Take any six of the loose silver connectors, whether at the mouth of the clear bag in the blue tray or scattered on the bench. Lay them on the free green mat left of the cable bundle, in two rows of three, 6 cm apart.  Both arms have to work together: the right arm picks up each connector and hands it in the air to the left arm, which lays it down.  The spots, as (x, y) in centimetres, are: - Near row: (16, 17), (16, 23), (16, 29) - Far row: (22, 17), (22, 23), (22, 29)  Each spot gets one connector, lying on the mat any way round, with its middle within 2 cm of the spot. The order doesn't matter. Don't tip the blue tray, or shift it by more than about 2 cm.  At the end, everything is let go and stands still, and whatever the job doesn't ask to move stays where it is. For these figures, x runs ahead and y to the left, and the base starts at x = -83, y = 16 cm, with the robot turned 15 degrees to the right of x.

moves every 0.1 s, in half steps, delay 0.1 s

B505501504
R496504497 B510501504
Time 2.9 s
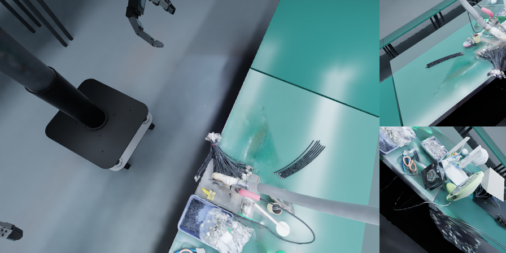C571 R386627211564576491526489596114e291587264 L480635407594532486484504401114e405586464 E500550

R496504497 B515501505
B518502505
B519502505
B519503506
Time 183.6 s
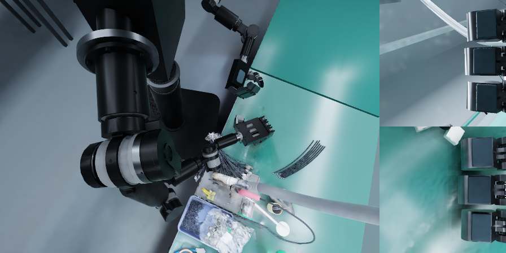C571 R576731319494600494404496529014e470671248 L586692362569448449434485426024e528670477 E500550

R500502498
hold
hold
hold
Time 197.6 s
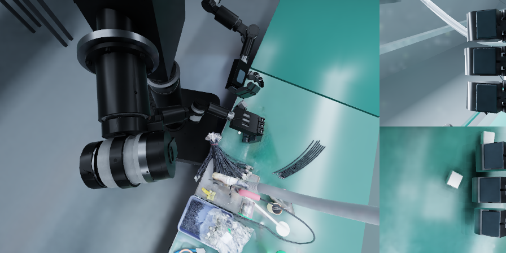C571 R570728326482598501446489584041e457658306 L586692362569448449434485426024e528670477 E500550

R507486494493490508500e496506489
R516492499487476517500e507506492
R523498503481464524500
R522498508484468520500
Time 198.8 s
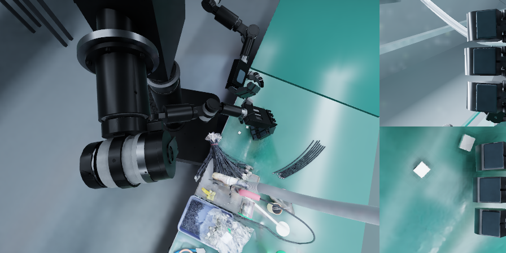C571 R575725326467591477426490567041e461657309 L586692362569448449434485426024e528670477 E500550

hold
hold
hold
hold
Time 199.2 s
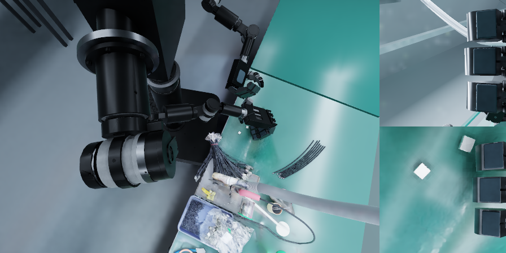C571 R575725326466591477426489567041e461657309 L586692362569448449434485426024e528670477 E500550

R504502497 L503498505
R505504497502500498500 L507498513
R504508497 L511496524
R501512496 L515492534
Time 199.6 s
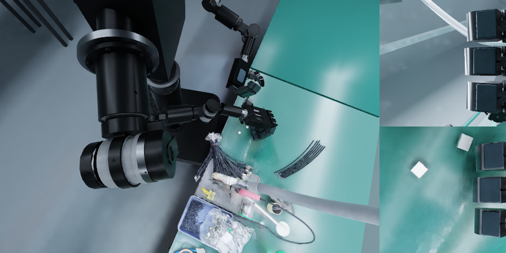C571 R576726326467592477426490567041e461658308 L587691364569448449434485426024e529670478 E500550

R496508499 L516492538
R492504502 L516492538
R481502508e489508488 L514494530
R471500510e481508486 L510498520
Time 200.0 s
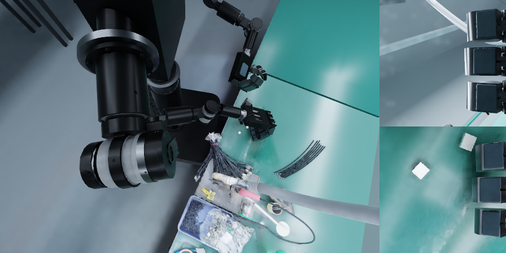C571 R575727326468592478426490567041e461659306 L590690372569448449434485426024e530669483 E500550

R468500513 L504498509
R466502511
R464502512
R464502512
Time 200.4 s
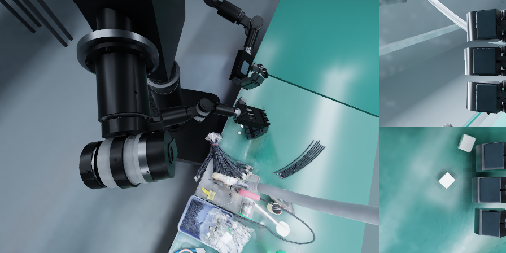C571 R568727328467592477426490567041e456659304 L591689373569448449434485426024e531668484 E500550

R464500512
R466500511
R477500509e490508484
R487502505e498512482
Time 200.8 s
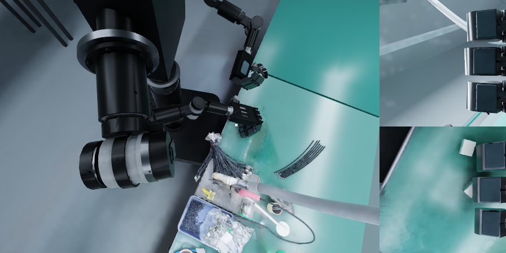C571 R560727331467592477426490566041e451659304 L591689373569448449434485426024e531668484 E500550

R494502501
hold
hold
hold
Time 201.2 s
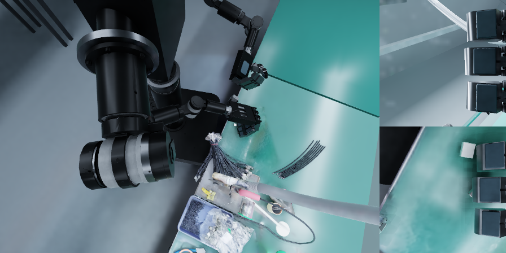C571 R559727331467592478426490567041e450660302 L591689373569448449434485426024e531668484 E500550

R502498500
R504494499500502500500
R504494497502518498500
R505496497505534495500
R507496496505544493500e546496523
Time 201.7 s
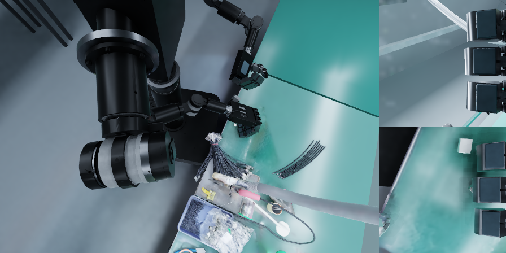C571 R560727330466592482433490573041e452659304 L591689373569448449434485426024e531668484 E500550

R507496494504552491500e561492530
R507498494505542493500
R505500497503530495500
R500504502502516498500
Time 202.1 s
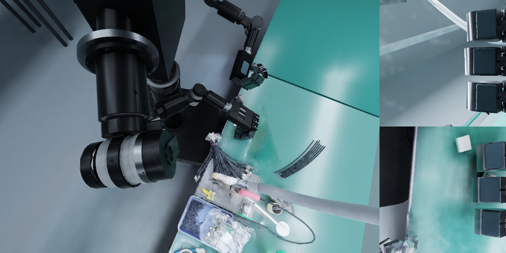C571 R561727330468595497459489591041e462657310 L591689373569448449434485426024e531668484 E500550

R496504503
R491504504
R485500505e498508490
R479500508e496508491
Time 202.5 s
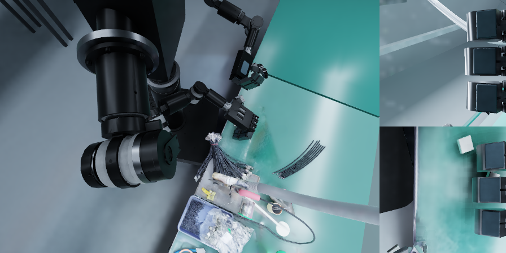C571 R560727331469595499463489592041e465656311 L591689373569448449434485426024e531668484 E500550

R477502509
R479500508
R477500509
R481500508
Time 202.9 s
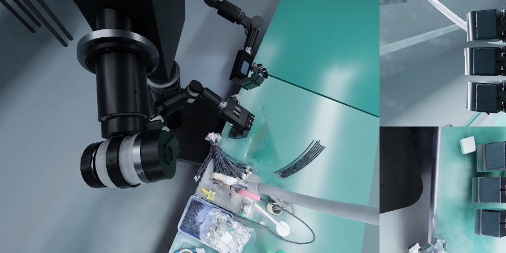C571 R555728332468595498463490592041e463657311 L591689373569448449434485426024e531668484 E500550

R491500504
hold
hold
hold
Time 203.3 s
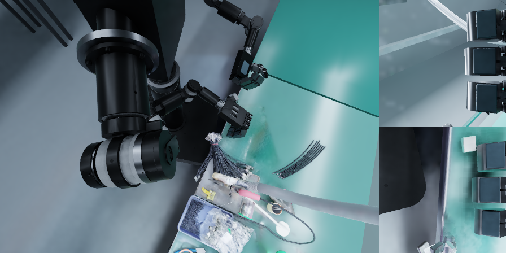C571 R553728333468595498463490592041e461657311 L591689373569448449434485426024e531668484 E500550

R500494500
R502490500
R506488499500494498500
R508486498502488498500
R505496497503468493494
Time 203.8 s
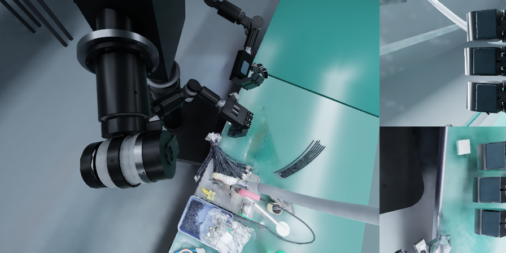C571 R554725333469595498461489591041e459658308 L591689373569448449434485426024e531668484 E500550

R505504497506452489494e451554392
R502510491504446489496e465554371
R504510491503444487500
R506510491503444487500
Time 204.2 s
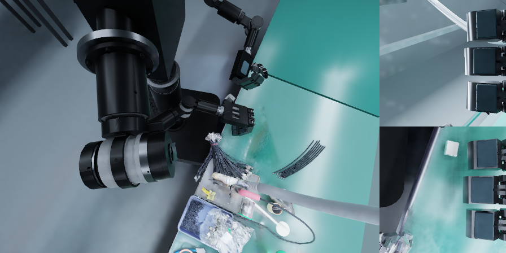C571 R556725333480598492430491571028e452667288 L591689373569448449434485426024e531668484 E500550

R506510491503444487500
R506512491502452489494
R506512489500462492494
R504510491501480494500
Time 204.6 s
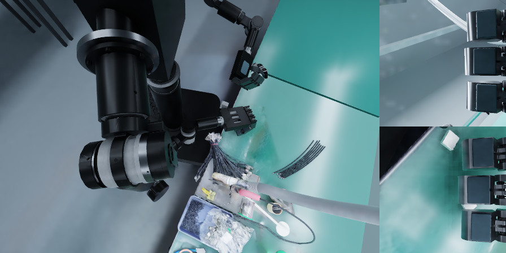C571 R557727332492599491407496537021e456672260 L591689373569448449434485426024e531668484 E500550

R503510493497494496500
R502504500
hold
hold
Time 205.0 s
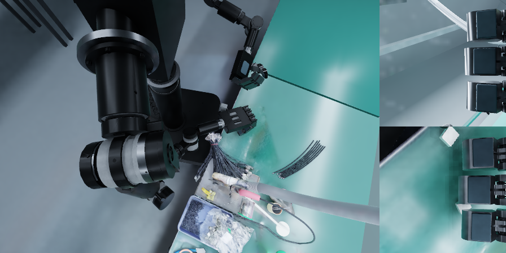C571 R557728332494599490406498534021e459672255 L591689374569448449434485426024e531668484 E500550

hold
R500502500
R500504498
R500504500
R500506500
R500506500
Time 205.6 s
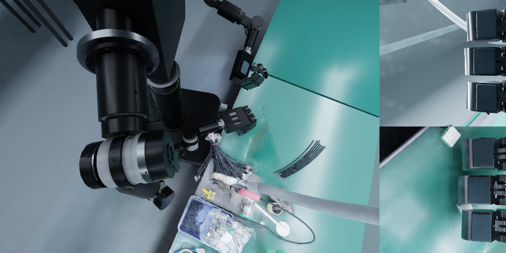C571 R557729332494599490406498534021e459672255 L591689374569448449434485426024e531668484 E500550

R500504500
R502504500
R500504500
R496502501
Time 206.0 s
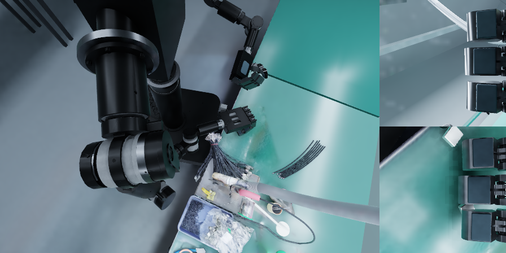C571 R557730332494599490406498534021e460672255 L591689374569448449434485426024e531668484 E500550

hold
R498500500
R496500501
R494502499
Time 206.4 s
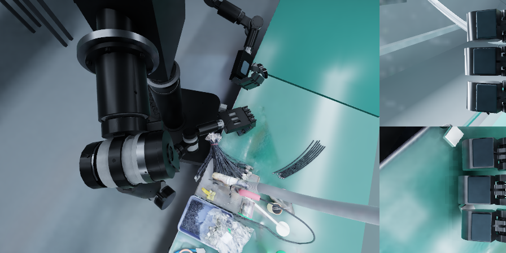C571 R557730332495599490406498534021e460672255 L591689374569448449434485426024e531668484 E500550

R496500501
R496500501
R496500501
R496500501
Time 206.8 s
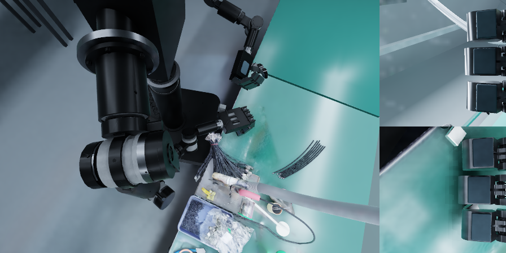C571 R556730332494599490406498534021e459672254 L591689374569448449434485426024e531668484 E500550

R494502501
R494502501
R496500501
R496500501
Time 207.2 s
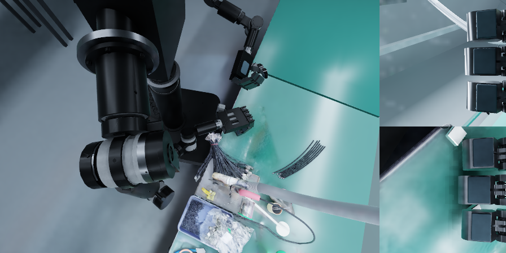C571 R555730332494599490406498534021e459672255 L591689374569448449434485426024e531668484 E500550

R496502501
R496502501
hold
hold
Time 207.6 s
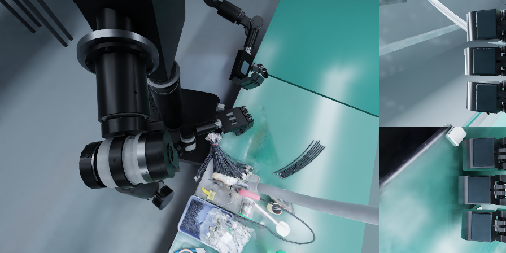C571 R554730332494599490406498534021e458672255 L591689374569448449434485426024e531668484 E500550

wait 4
R500500498500502502500
R501498496
R498500498
R496500499
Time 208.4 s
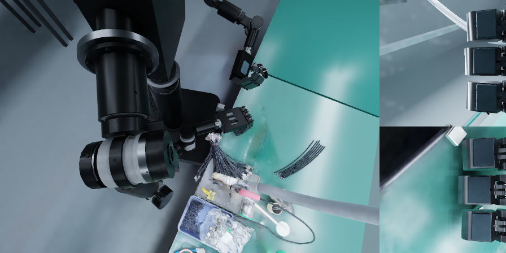C571 R554730332494599491406497535021e458672255 L591689374569448449434485426024e531668484 E500550

R496500501
R496500501
R496500501
hold
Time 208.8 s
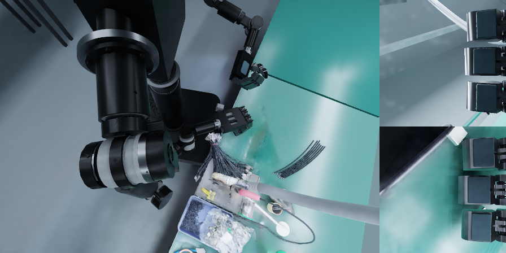C571 R553730332493599491406497535021e457672255 L591689374569448449434485426024e531668484 E500550

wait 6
R500504500
R500506500500498500500
R500504500
R500506498
R500506500500500500495
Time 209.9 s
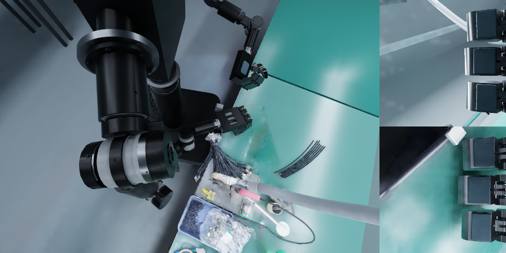C571 R553731333494599491406498534020e457672255 L591689374569448449434485426024e531668484 E500550

R502508500500500500495
R502506500
hold
R500504500500500500496
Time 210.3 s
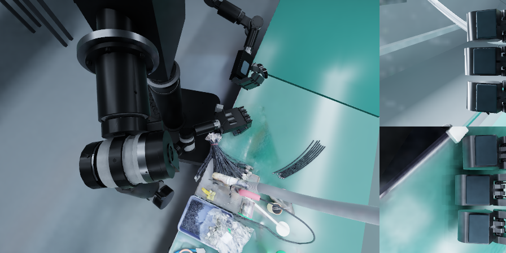C571 R553732333494599491406498534014e458672254 L591689374569448449434485426024e531668484 E500550

R500506500
R500504498
hold
hold
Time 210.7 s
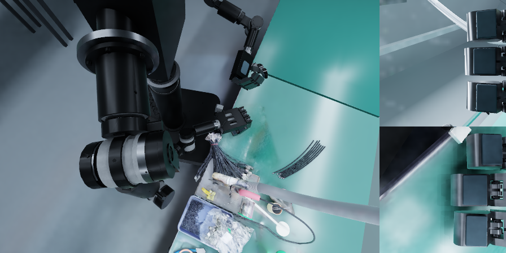C571 R553732333494599492406497534007e459672254 L591689374569448449434485426024e531668484 E500550

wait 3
R500498500
hold
R500494500
R500490500
R500490500
